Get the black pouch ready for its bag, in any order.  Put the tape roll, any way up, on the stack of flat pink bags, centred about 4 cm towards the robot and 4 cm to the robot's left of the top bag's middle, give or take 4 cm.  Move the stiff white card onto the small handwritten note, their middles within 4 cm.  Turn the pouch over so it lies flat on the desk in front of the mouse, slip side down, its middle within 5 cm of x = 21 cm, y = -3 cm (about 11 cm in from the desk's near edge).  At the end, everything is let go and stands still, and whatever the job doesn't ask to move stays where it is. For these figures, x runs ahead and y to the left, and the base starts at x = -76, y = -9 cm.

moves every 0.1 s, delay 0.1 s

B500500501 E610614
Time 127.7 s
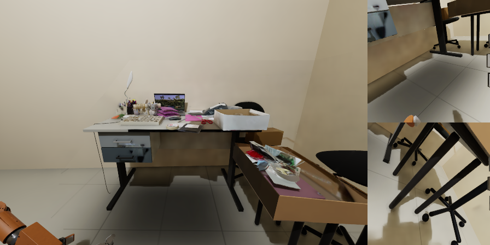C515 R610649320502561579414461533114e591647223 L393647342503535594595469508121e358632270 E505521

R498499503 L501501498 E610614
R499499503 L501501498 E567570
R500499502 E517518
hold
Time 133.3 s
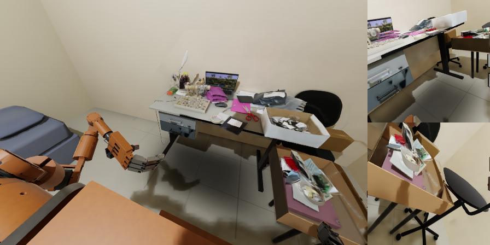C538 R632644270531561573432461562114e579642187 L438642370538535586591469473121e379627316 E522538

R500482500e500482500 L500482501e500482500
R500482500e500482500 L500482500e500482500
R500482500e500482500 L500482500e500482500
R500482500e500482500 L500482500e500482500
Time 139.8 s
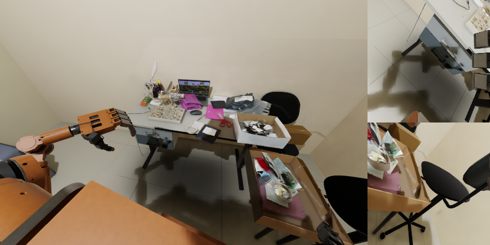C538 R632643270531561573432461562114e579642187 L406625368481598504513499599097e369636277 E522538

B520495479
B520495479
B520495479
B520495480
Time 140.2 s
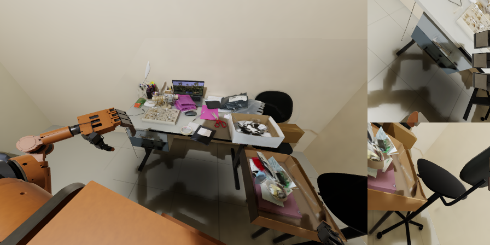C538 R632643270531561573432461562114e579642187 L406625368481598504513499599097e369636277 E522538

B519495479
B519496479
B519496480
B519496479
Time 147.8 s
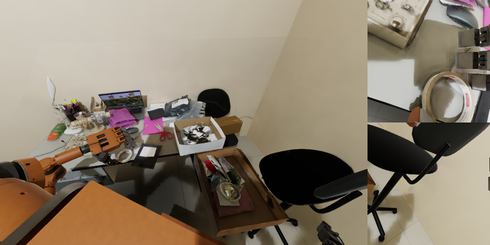C538 R632643270531561573432461562114e579642187 L402653367476597507508495600068e373636260 E522538

L500477501
L500479500e483492500
L499488500e486493499
L499496500
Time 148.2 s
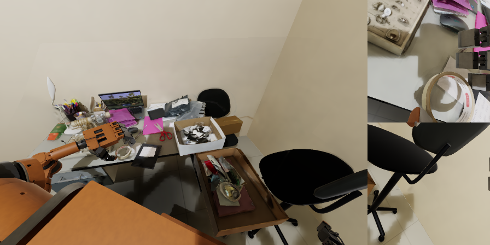C538 R632643270531561573432461562114e579642187 L402644368476597508509494599068e369635261 E522538

hold
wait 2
L504499507500497500500
L508498515500494500500
L513497526500490500500
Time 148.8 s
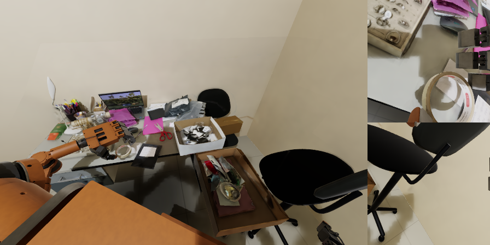C538 R632643270531561573432461562114e579642187 L403644371475597506504495600068e370635262 E522538

L516496535499486500500e508505513
L519495541499484501500e510506518
L520494544500483501500
L520495545500482501500
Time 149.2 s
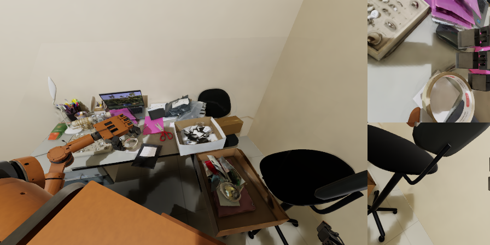C538 R632643270531561573432461562114e579642187 L411643386475597498482497598068e376638269 E522538

L520496545500482501500
L519497545500482502500
L520498545500483501500
L520500546500483501500e583504534
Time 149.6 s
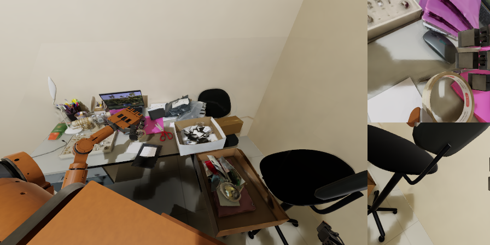C538 R632643270531561573432461562114e579642187 L420642405476597491457497590068e395641282 E522538

L522500545500482501500e592496532
L521505539499486500500
L518508534499491500500
L512509524500495500500
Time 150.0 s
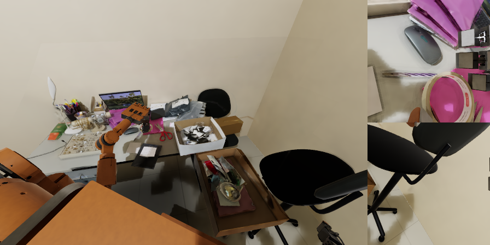C538 R632643270531561573432461562114e579642187 L428645421478596485440499580068e420640292 E522538

L508508516
L503505507
Le505498501
Le505498500
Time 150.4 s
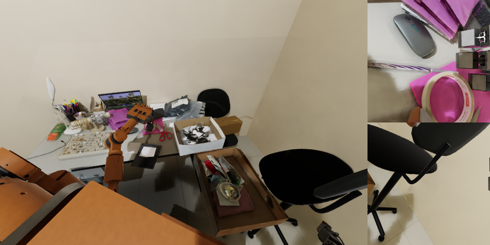C538 R632643270531561573432461562114e579642187 L430648425477596485438498579068e424639294 E522538

hold
hold
hold
hold
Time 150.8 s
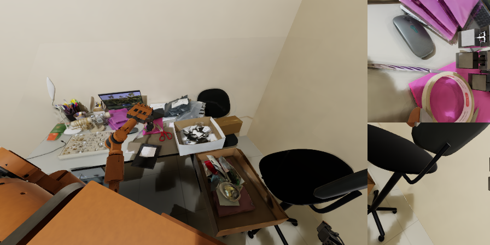C538 R632643270531561573432461562114e579642187 L430648425478596485438498579068e425639295 E522538

hold
L501505503
L501510506
L500512504
L500512501
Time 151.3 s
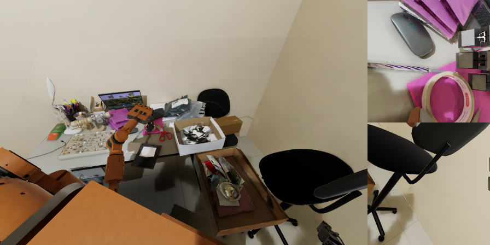C538 R632643270531561573432461562114e579642187 L430651427478596485438498579068e424639295 E522538

L500507500
L500502500
hold
hold
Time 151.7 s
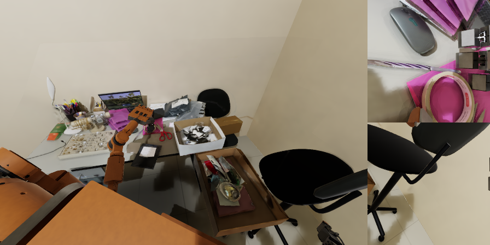C538 R632643270531561573432461562114e579642187 L430652427478596485438498579068e423639294 E522538

L500500500500500500532
L500500500500500500532
L500499500500500500509
hold
hold
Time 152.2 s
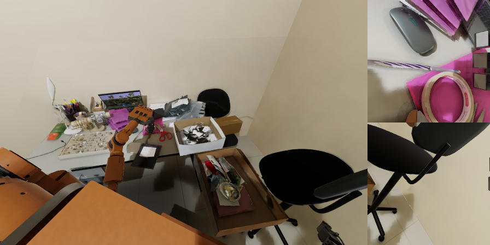C538 R632643270531561573432461562114e579642187 L430652427478596485438498579099e423639294 E522538

hold
hold
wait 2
L500494499
L500487499
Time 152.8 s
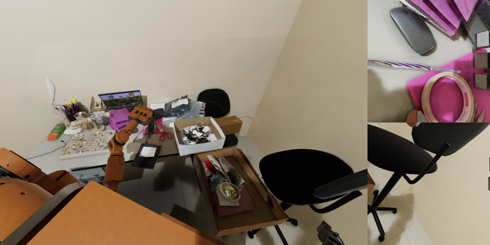C538 R632643270531561573432461562114e579642187 L431652426478596484439498579098e424639295 E522538

L500480498
L501475497
L501479497
L500485498
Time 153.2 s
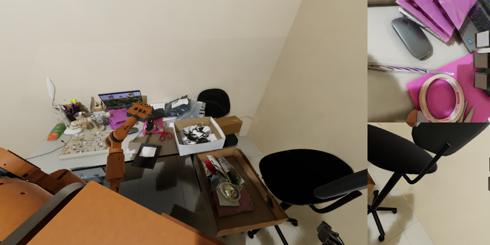C538 R632643270531561573432461562114e579642187 L431643425478596485438498579098e427638296 E522538

L500493499
L500498500
hold
hold
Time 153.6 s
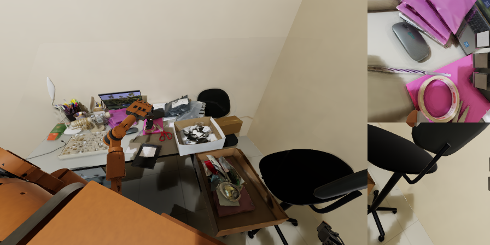C538 R632643270531561573432461562114e579642187 L431642425478596485438498579098e426638297 E522538

L497499493499504500495
L494500487498508500495
L487500477497514500491
L484500468497518500489
L480501460496521501496
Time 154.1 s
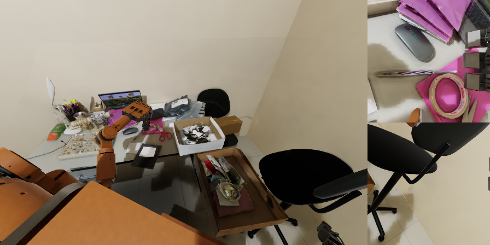C538 R632643270531561573432461562114e579642187 L426641416476596486454502589084e411640296 E522538

L478501456496522501492
L477500454496521501494e451497488
L477500453496520500492e462496489
L478501453496517499500
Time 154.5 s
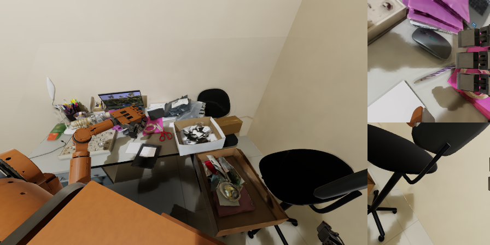C538 R632643270531561573432461562114e579642187 L417641397470595489483506598068e388640291 E522538

L477501453497515500500
L480505459498511500500
L483509466498508500500
L491513480499504500500
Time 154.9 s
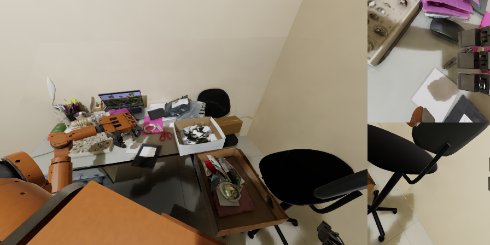C538 R632643270531561573432461562114e579642187 L408644381468594491500510600067e379639284 E522538

L497515492
L500509498e495498493
L500502499e492497497
hold
